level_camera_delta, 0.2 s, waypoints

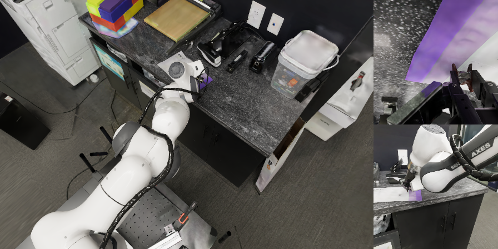R 43 1027 812, 24 81 53, -90 -2 44, 24. Camera 1060, 0 89 46, 100 0 0

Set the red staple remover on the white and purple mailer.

R493497503498500499477
